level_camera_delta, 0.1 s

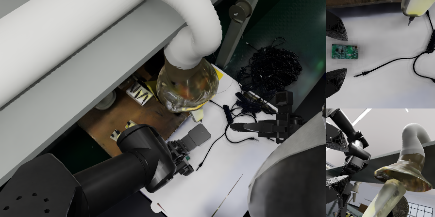R 219 636 218, -90 -44 -8, -44 85 29, 48. L 69 802 159, 29 94 19, 55 0 -83, 55. Camera 855, 0 92 40, 100 0 0

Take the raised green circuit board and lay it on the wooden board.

R500500500500500500501 L498500504500502501499
